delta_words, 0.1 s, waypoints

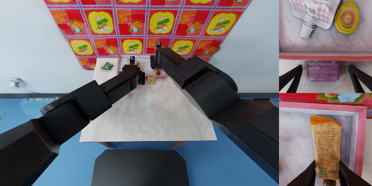R 117 578 515, -1 93 36, 100 0 5, 37. L -30 582 409, -1 94 35, 100 1 -1, 87. Base. Camera 600, 1 87 49, 100 -2 0

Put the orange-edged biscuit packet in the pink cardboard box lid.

R right 3 down 5 near 2 tipnear 1 open 13 L down 4 near 1 ccw 1 open 1
